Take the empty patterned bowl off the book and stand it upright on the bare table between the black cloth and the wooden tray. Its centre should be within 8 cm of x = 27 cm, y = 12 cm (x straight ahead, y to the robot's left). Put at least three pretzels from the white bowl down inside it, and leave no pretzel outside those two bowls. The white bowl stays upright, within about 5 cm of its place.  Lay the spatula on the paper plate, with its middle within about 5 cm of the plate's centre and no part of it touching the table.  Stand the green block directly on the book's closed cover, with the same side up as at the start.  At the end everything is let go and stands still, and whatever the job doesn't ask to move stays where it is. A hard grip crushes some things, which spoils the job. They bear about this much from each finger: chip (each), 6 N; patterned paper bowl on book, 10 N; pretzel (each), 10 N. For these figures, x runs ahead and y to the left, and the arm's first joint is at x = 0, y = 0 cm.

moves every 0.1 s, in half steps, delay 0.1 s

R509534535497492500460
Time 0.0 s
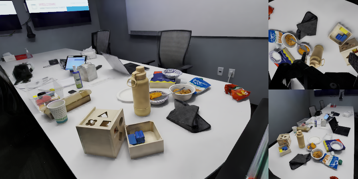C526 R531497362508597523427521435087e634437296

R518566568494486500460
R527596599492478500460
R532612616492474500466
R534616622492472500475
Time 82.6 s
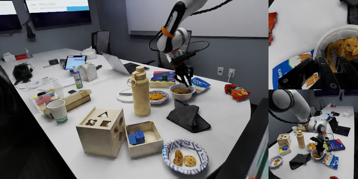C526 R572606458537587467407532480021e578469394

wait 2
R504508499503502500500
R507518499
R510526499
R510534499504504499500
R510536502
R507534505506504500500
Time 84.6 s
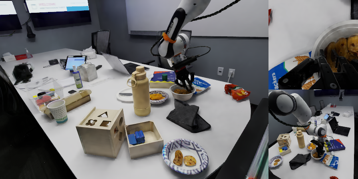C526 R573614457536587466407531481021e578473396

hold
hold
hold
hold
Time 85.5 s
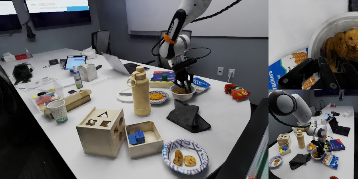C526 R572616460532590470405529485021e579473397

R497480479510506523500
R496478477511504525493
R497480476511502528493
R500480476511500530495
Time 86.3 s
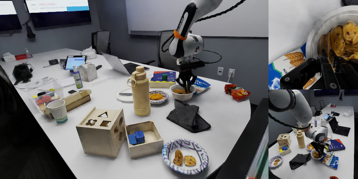C526 R571617461508598483400507495013e588466396

R503478473515498532500
R503480473517496531500
R501482475517496528500
R501486475514496522500
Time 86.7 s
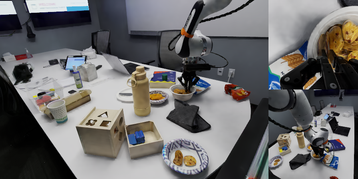C526 R570617461492599492400492498013e596463396

R500490476515494516500
R500490476509494510500
R500488476505492506500
R500488476501492501500
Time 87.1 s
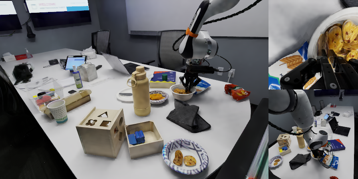C526 R570617461484599499401484498013e602462396

R501488477501494501500
R503488479500494500500
R503488479500494500500
R502486482
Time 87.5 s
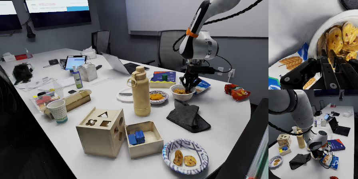C526 R570617460483599499401483497013e603462396

R502486487
R500488494
R500492500
hold
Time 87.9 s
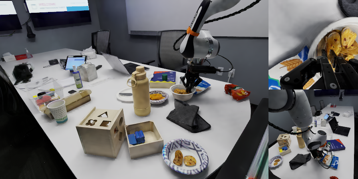C526 R570616458484599499402484495013e603460395

hold
R500504503
R500504503
R499504501
R499504501
R499504501
R499504501
R499504501
R499504501
R499508501
R499510501
R499510501
R497510503
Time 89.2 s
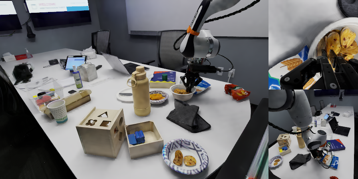C526 R571615458484599499402484495013e603459395

R498508504
R498506504
R500506506501500501492
R500504506501500501492
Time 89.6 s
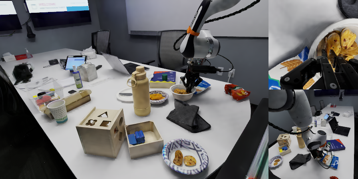C526 R571616457484599499402484495012e603460395

R500504506501500501495
R500504506
R500504506
R500504506
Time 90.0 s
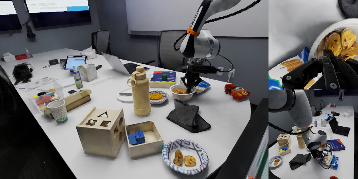C526 R571616458483599499402483495006e603460395

R500498506
R500490503
R496470501
R492450500
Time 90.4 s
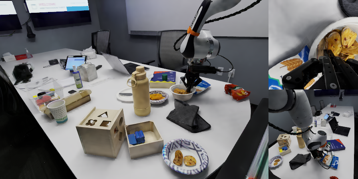C526 R570616458483599500402483495006e603460395

R489430497
R489412494
R489402485
R493398477495500497500
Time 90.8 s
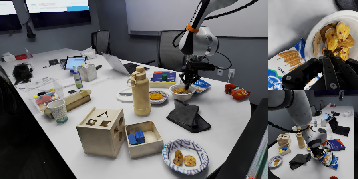C526 R568610461482598502402482494006e603457393

R497418470493500495500
R503442465493502495500
R506464465493504495500
R506478465492504497500
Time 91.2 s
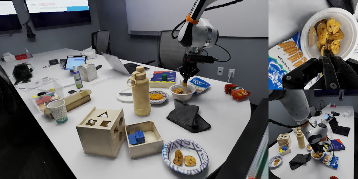C526 R567601462482598502402482492006e603452389

R505482466492504497500
R505480469492504497500
R504480475495504497500
R504482483
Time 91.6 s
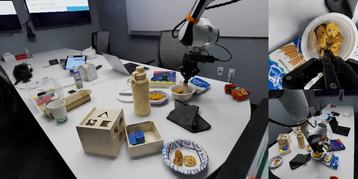C526 R567601460482598500402482494006e603451387

R502488490
R502494496
hold
R504506504
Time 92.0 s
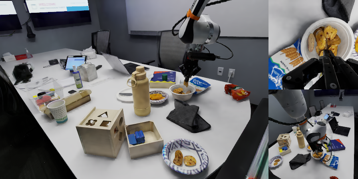C526 R567598458483599499402483495006e603448385

R504506504
R501506504
R498506504
R498506504
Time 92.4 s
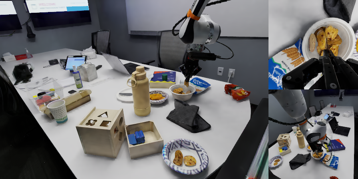C526 R568598457483599499402483495006e602448385

R498506504
R498506504
R498506504
R492500483500494500500
R484494461499490501500
R469486415497472505500
R457478374494456508500
R453470346494446511500
R457464332494444511500
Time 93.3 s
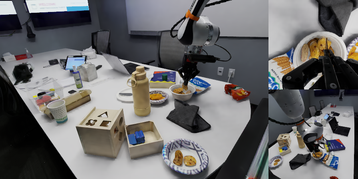C526 R562599447482598493403481483006e602447383

R463466327494442511500
R466472324494440511500
R469476324494438511500
R468480327494438511500
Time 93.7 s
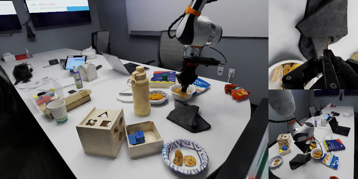C526 R553598422479596483414473457006e603442377

R470482331494438511500
R469484334494440511500
R469486337494440511500
R469488340494440511500
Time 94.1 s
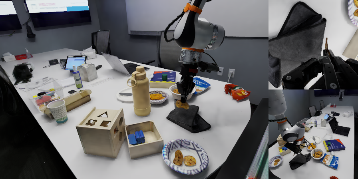C526 R545597396480593471432465435006e601439372

R469488343495440510500
R469490345495440510500
R467492347494440511500
R462494346494438511500
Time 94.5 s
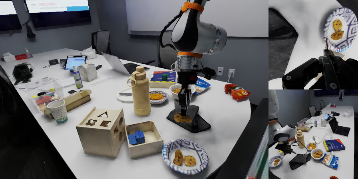C526 R538597371485591461456458420006e598438370

R461506358494442514500
R459518370494444514500
R470540409497462511500
R475560445500478508500
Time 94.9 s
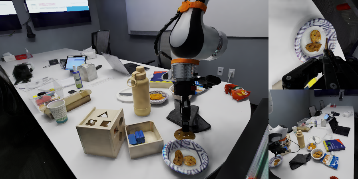C526 R533598349494588454481453414006e591440370

R483574478500490508500
R485578495498496507500
R481570503498500507500
R480560507501500507500
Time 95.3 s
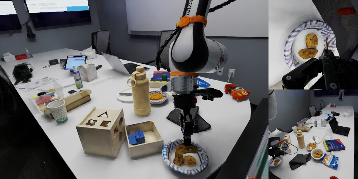C526 R534606343497588453487453413006e584446377

R478540509501498507500
R480524507504496507500
R480512510504496507500
R482506510505496506500
